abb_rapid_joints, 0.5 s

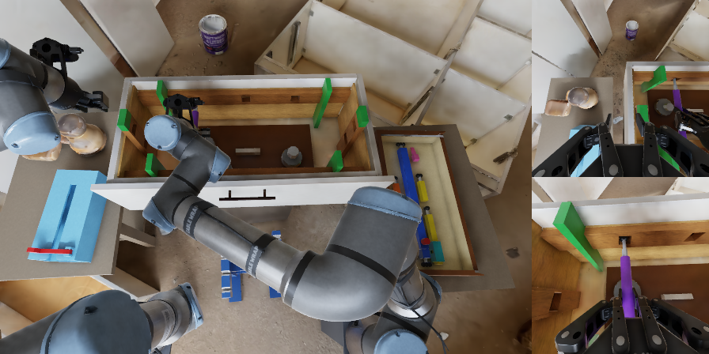R joints -28 -127 -71 -55 65 53, 598 241 698, 50 4 -86, 7 -100 -1, 23. L joints -61 -88 -95 -68 82 23, 571 468 854, 34 3 -94, 8 -100 0, 51. Camera 148 6 1476, 37 -1 -93, 4 -100 2
T_ROB_R: MoveAbsJ [-28.2,-126.8,-70.6,-54.9,65.1,53.2], vmax, fine, tool0;
T_ROB_R: g_MoveTo 22.7;
T_ROB_L: MoveAbsJ [-60.7,-88.4,-95.4,-67.9,81.9,23.1], vmax, fine, tool0;
T_ROB_L: g_MoveTo 51.5;

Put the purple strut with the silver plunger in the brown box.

T_ROB_R: MoveAbsJ [-28.7,-127.2,-69.7,-55.2,65.1,52.9], vmax, fine, tool0;
T_ROB_R: g_MoveTo 0.4;
T_ROB_L: g_MoveTo 51.6;
